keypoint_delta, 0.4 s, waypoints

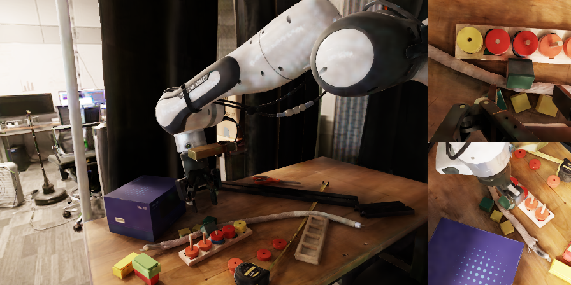R -45 354 686, 18 96 -22, -78 0 -63, 63. Camera 442, -1 23 97, 100 6 0

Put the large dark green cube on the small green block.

R509558489499502499484501503
